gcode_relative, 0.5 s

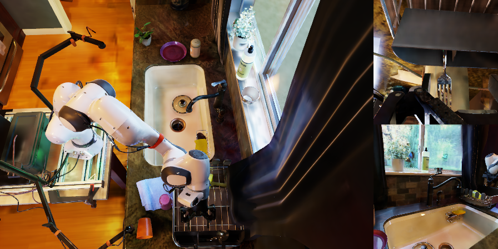R 588 -478 214, 2 -65 -76, 100 4 -2, 77. Camera 522 -549 1284, 3 45 -89, 100 -3 2

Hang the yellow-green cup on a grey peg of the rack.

G91 G1 X-8.6 Y60.6 Z-8.1 A12.0 B-6.3 C15.1 S76.4
